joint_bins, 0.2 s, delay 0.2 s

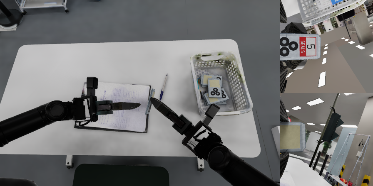R joints -10 -75 56 -104 -122 -6 51, 410 -204 185, 64 76 13, 35 -13 -93, 57. L joints -48 26 -80 -73 108 21 -44, 392 -157 167, 2 -99 15, -34 13 93, 76. Camera 133 -214 858, 41 8 -91, 3 -100 -7

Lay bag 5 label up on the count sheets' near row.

128 128 128 128 128 128 128 113 128 125 129 129 128 128 130 206
